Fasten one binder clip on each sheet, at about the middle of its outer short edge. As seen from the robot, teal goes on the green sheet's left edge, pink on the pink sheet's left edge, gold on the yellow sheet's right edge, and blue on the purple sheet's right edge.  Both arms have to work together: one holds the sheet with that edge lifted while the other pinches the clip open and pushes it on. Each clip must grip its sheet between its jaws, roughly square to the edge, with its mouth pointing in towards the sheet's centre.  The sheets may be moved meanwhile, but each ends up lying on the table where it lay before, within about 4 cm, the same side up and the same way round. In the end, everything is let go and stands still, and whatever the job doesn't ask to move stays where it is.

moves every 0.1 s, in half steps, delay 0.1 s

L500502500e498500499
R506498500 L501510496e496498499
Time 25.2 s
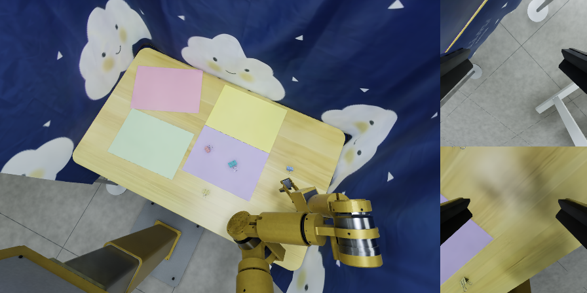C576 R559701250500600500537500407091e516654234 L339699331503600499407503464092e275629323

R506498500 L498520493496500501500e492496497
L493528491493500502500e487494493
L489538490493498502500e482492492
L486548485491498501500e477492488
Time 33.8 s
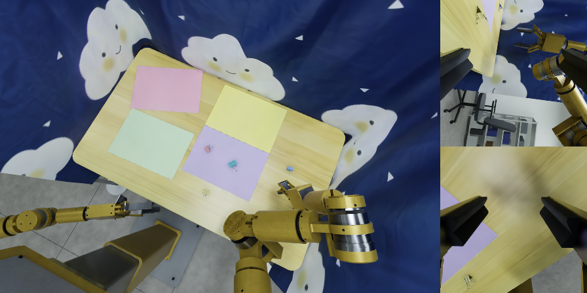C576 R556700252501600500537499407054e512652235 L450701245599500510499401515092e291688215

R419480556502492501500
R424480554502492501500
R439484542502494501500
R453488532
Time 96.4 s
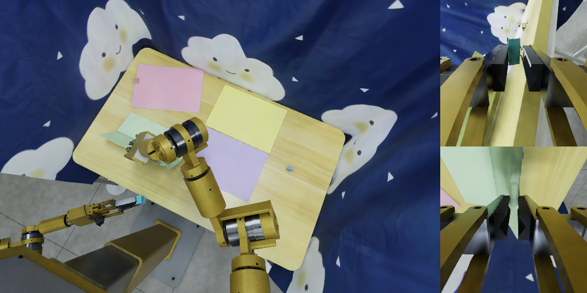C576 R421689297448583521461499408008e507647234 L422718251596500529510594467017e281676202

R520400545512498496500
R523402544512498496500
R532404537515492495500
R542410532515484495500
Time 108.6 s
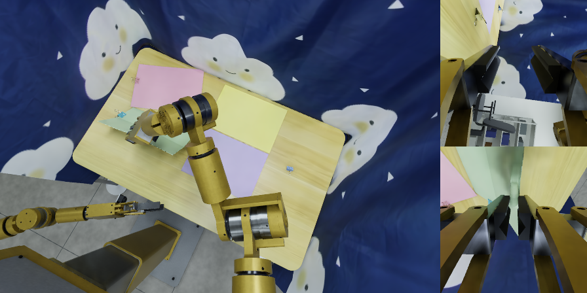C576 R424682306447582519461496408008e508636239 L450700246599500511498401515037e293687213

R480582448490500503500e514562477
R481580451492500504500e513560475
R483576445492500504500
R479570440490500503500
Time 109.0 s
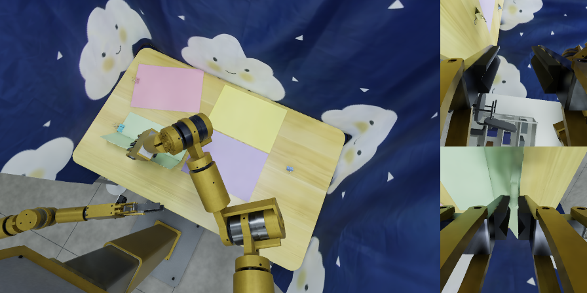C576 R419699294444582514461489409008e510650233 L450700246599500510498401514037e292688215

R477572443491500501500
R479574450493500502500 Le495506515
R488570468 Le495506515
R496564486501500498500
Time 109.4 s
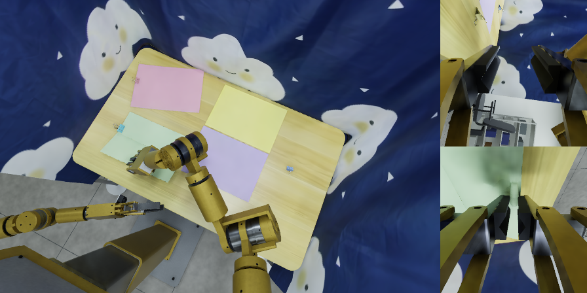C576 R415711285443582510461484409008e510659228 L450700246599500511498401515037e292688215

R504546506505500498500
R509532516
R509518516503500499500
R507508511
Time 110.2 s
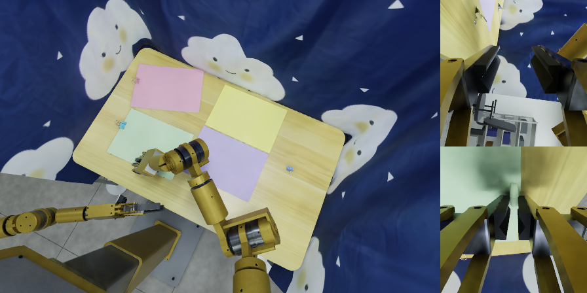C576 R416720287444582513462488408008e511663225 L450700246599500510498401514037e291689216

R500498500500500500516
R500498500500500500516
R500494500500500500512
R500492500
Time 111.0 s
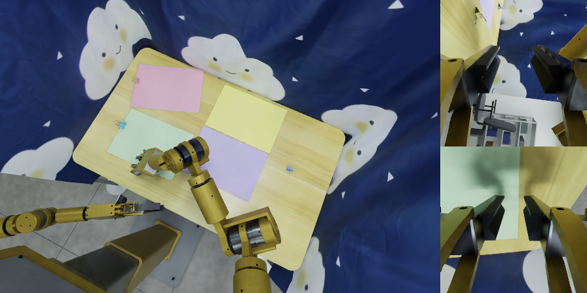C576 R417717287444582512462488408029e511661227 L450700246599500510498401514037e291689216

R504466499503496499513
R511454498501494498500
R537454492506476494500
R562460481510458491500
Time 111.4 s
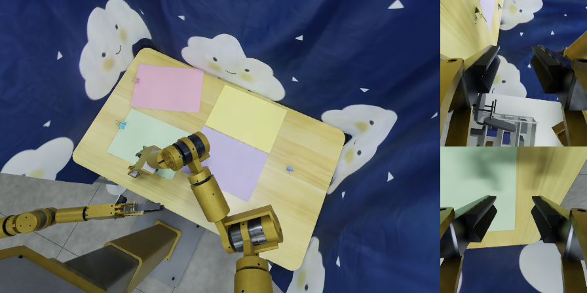C576 R419710286445583510467489406042e512657229 L450700246599500510498401514037e291689216

R591470477511444487500
R609476472514432484500
R616480471515430482500
R616480471515432482500
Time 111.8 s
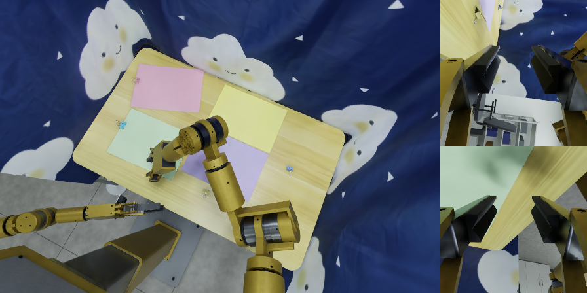C576 R438704279452587494513500401042e520647234 L450700246599500510498401514037e291689216

R614492470515432482500
R612504469515430482500
R613518467515430482500
R613524467515430482500
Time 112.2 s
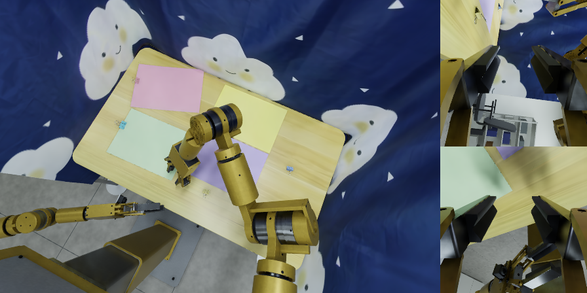C576 R461704271470594482563505422042e526638237 L450700246599500510498401514037e291689216

R611528467512432483500
R606526469512436483500
R578520476509454486500
R554512485507472492500
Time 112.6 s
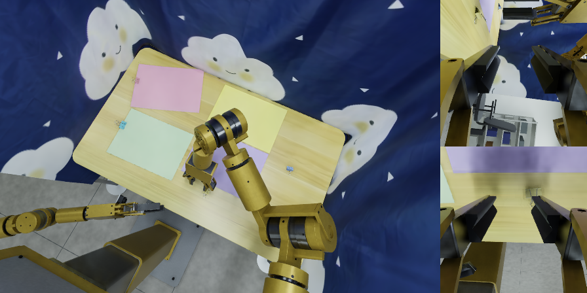C576 R483710265490598481592502461042e534637236 L450700246599500510498401514037e291689216

R525506494503486497500
R509502499
hold
hold
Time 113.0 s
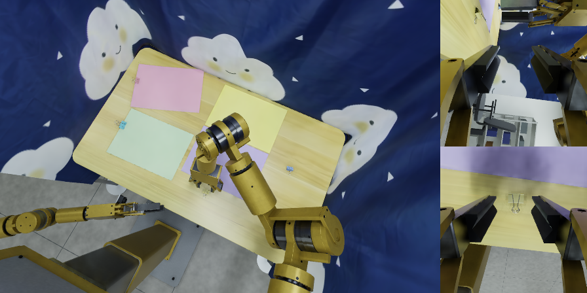C576 R487711263494598483596500471042e538637234 L450700246599500510498401514037e291689216

hold
R501506498
R501512498
R502528494500504500500
R503540492
R503538491
R501532492498502499500
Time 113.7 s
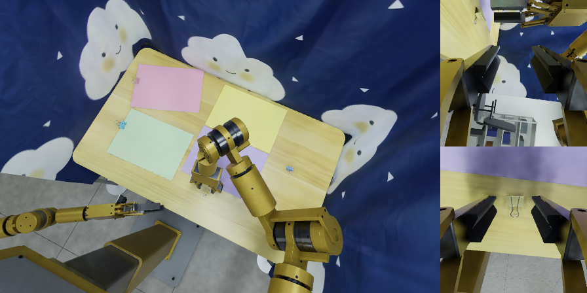C576 R488716263494598483595501469042e539640233 L450700246599500510498401514037e291689216

R498528493
R498526495
R499518496
R499512496
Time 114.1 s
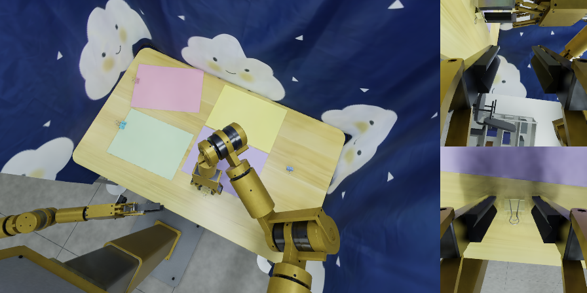C576 R487722262494598483595500469042e539643232 L450700246599500510498401514037e291689216

R501506498
Le497504509
R500500500500500500476 Le497504509
R500500500500500500476
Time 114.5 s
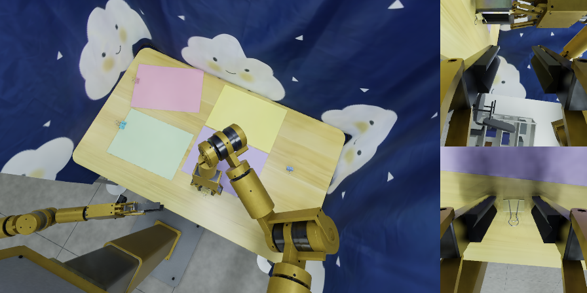C576 R487723261494598482595500469034e539644232 L450700246599500510498401514037e291689217

R500500500500500500485
hold
hold
hold
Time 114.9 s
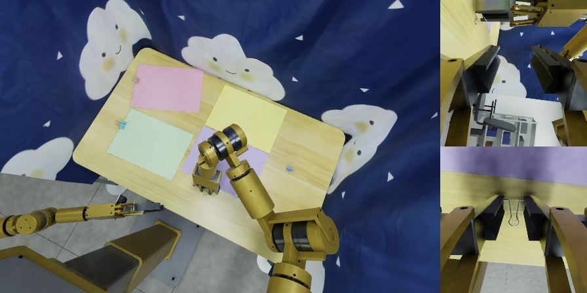C576 R487723261494598482595500469022e539643232 L450700246599500510498401514037e291689217

R500484500500500500506
R500470500
R494456506
R485446512
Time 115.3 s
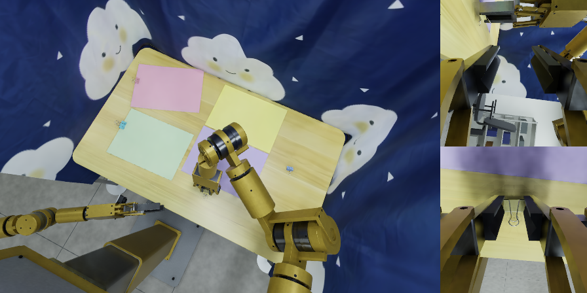C576 R488719261494598482595500469022e538642233 L450700246599500510498401514037e291689217

R472440520
R464438525
R462444523
R466452520
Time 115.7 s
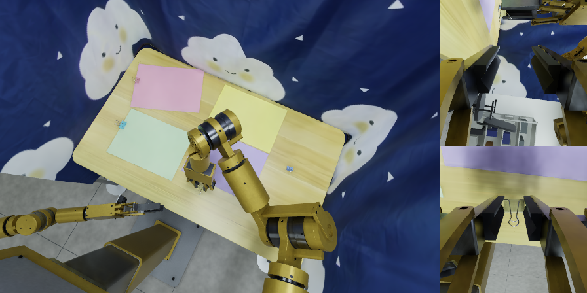C576 R482708264494598482595500468023e533635236 L450700246599500510498401514037e291689217

R481474512
R492492504
hold
hold
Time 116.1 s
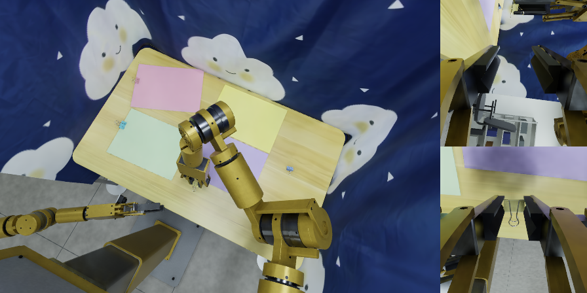C576 R479703267494598483595500469023e529631238 L450700246599500510498401514037e291689217

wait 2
R494498494501512496500
R488498487501522492500
R480498478501532490500
R472498471502542488500
R464498462503556484500
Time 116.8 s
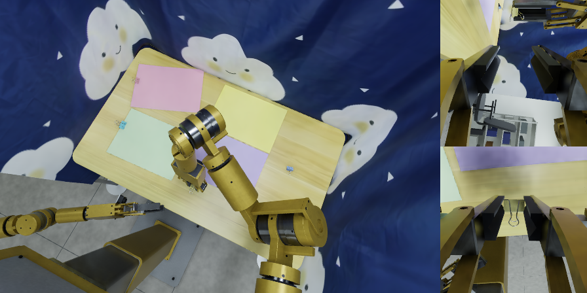C576 R476703262498599484583493445023e525633238 L450700246599500510498401514037e291689217

R458496456503568480500
R453496452503568480500
R451494451503566480500
R458496458504556482500
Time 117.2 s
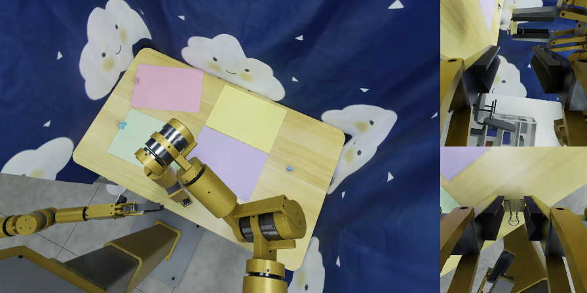C576 R468702253507599486540484410023e516636238 L450700246599500510498401514037e291689217

R462496463503546486500
R472498471501534490500e472488501
R478498479500526494500e484482503
R494496494502512494500
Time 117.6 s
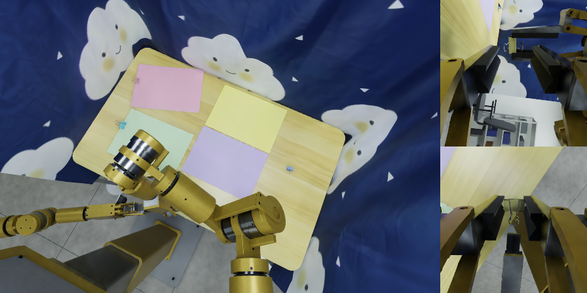C576 R462701247511598485512484402023e508636238 L450700246599500510498401514037e291689217

hold
hold
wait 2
R494498500
R485498499
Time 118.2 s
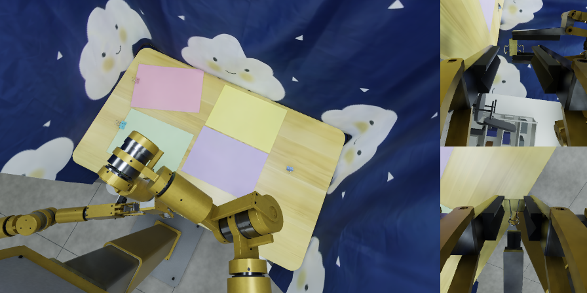C576 R462701247511598486511484402023e507635238 L450700246599500510498401514037e291689217

R477496498497500501500
R472494496e483474505
R476496496e488474504
R487496502
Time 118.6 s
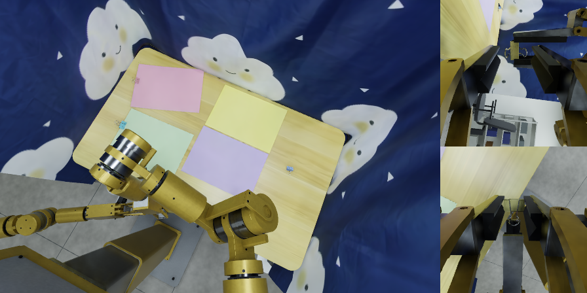C576 R457700246511598484511483402023e504633238 L450700246599500510498401514037e291689217

R487498500
R488500498
R494500498
Re501490503
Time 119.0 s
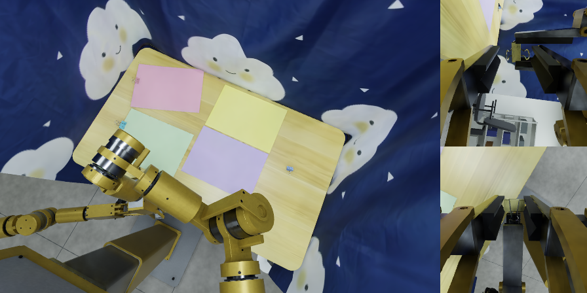C576 R455700246511598484511483402023e502631239 L450700246599500510498401514037e291689217

Re501490503 L500500500500500500478
L500500500500500500478
L500500500500500500486
hold
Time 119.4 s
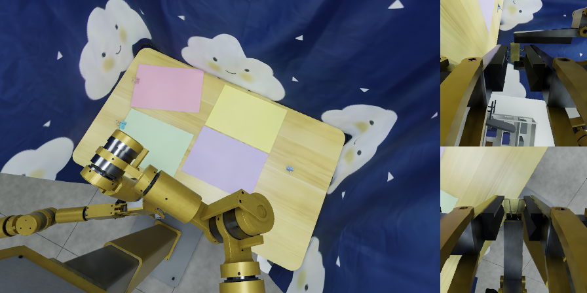C576 R455700246512598485511484402023e502630239 L450700246599500510498401515019e291689217

hold
hold
hold
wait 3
R499500502500500500520 L500500500500500500489
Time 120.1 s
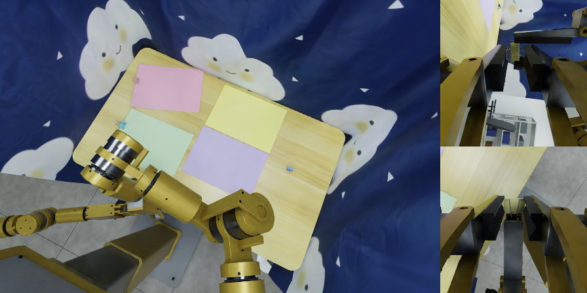C576 R455700246512598485511483402023e502630239 L450700246599500510498401515018e291689217

R499500502500498500520 L500500500500500500489
R500500500500498500515 L500498500500500500492
hold
hold
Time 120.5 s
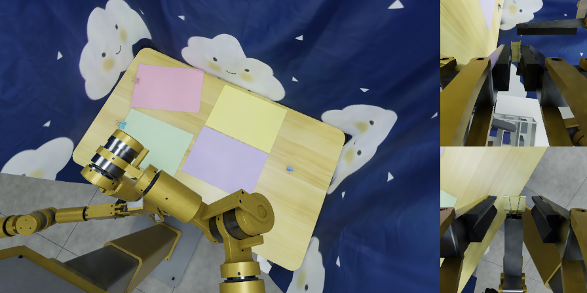C576 R455700246512598485511483402041e502630239 L450700246599500510498401514011e291689217

hold
L500500500500500500504
R504492499
R508484501
R516470503
R526456505
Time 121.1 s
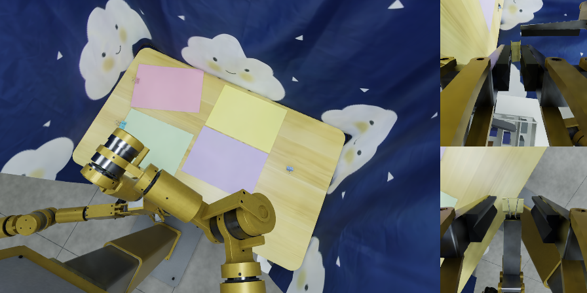C576 R456698246512598484512483402041e503628239 L450700246599500510498401514011e290689218

R542450508e539458509 L490510499506496500500
R554448510e552454510 L480518497514494503500
R538468511501502498540 L458538485529492508500
R513490507501502498540 L444548489539486509500
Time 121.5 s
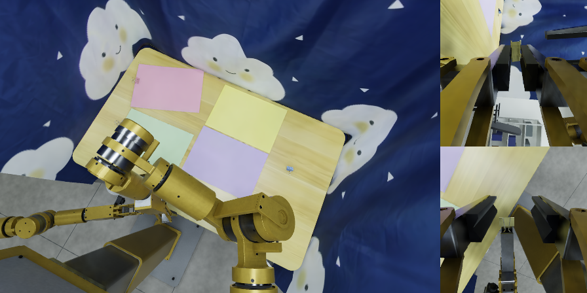C576 R465687247512598484511483402053e510621241 L446703247599500516500400502011e286689221

R502500501500500500531 L438558478541488510500
R500500500500500500512e510484501 L436556478541486510500
Re510480501 L452546481533490507500e484488486
R505498504 L467536484523494506500e495490477
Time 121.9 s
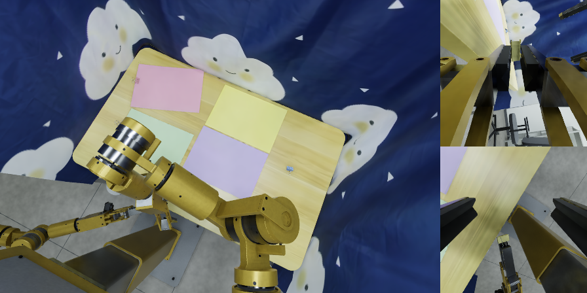C576 R464688247512598484512483402083e511620241 L435713244597500526506403476011e280688224

L486522497516494503500
L503512499508496503500
L509504503
L509500505
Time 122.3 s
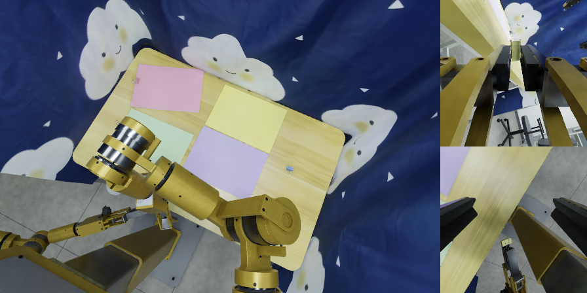C576 R464687247512598484512483402083e511619241 L433717243596500529510406467011e280687221

Re508486501 L504500501
Re508488501
hold
hold
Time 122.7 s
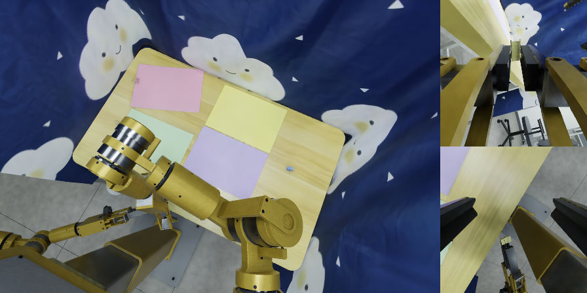C576 R465687248512598484512483402083e512617241 L433717244596500529510406467011e281687220

hold
hold
hold
R499500502502498501500e504496499
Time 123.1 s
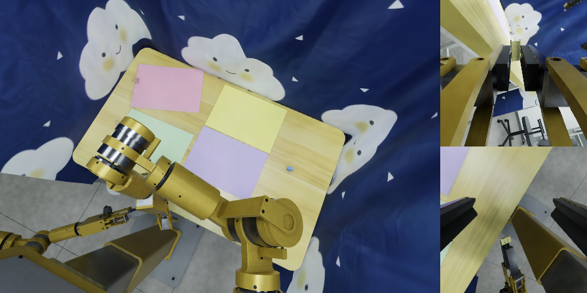C576 R465687247512598484512483402083e512616241 L433717244596500529510406467011e281687220

R502504513506490500500e508484501
R506508525509478499500e513468500
R512508538513468498500e515450499
R521508550517464495500e520436497
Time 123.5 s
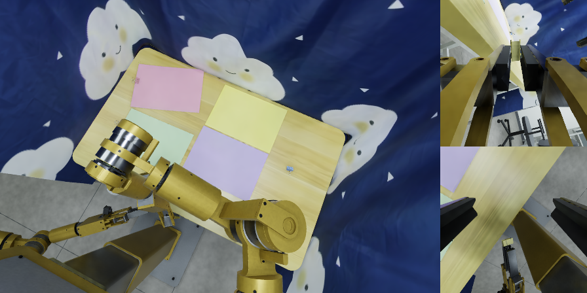C576 R465689251513599490522487403083e514612241 L433717244596500529510406467011e281687220

R532508560517460493500e522422493
R545506566516458491500e525414488
R560500572517460489500e526408481
R570492573517464487500e526404473
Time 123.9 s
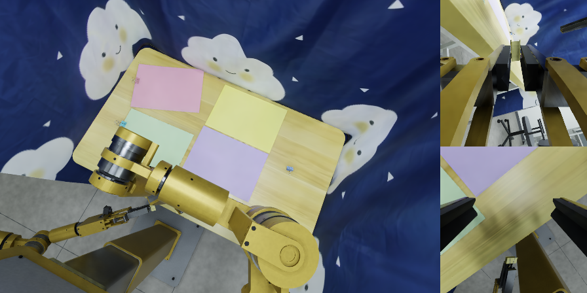C576 R471691263517598505551496414083e518597239 L433717244596500529510406467011e281687220

R581484577515466486500e524402468
R587476577515470486500e521406463
R589468573515478488500e518414460
R583464565512482489500e514426460
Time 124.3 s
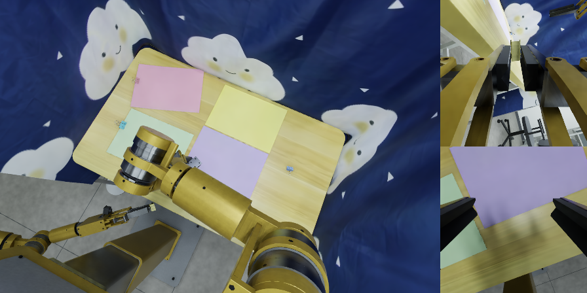C576 R486689278522596520570499429083e523579233 L433717244596500529510406467011e281687220

R576462556512488489500e511440463
R559468542509492493500e508456471
R534480525506494496500e504472482
R516490510e501488492
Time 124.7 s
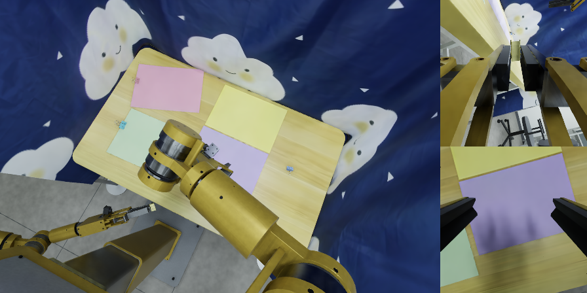C576 R500682289525592529577499436083e525567227 L433717244596500529510406467011e281687220

R504498501
hold
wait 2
R502510501497500501500e499504502
R513536507493500502500e500514511
